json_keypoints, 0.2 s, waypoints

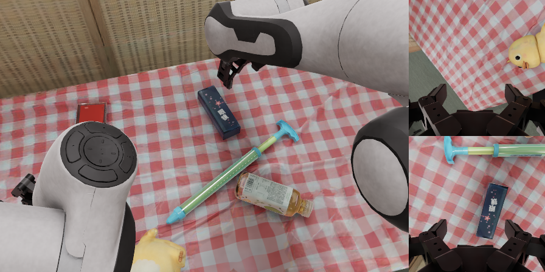R 669 -185 168, 2 3 -100, -45 89 2, 85. L 349 231 285, 18 43 -88, -61 -66 -45, 85. Camera 117 31 867, 50 -11 -86, -22 -98 0
{"right": {"points": [666.5, -188.6, 288.0, 692.6, -232.1, 167.2, 645.3, -138.4, 168.9]}, "left": {"points": [327.0, 179.2, 391.0, 316.9, 196.5, 261.5, 380.8, 265.4, 308.3]}}

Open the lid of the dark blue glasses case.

{"right": {"points": [707.5, -181.8, 267.1, 725.7, -229.8, 146.6, 688.5, -131.7, 147.6]}, "left": {"points": [332.5, 175.1, 386.6, 327.3, 198.5, 257.9, 382.0, 270.2, 311.4]}}
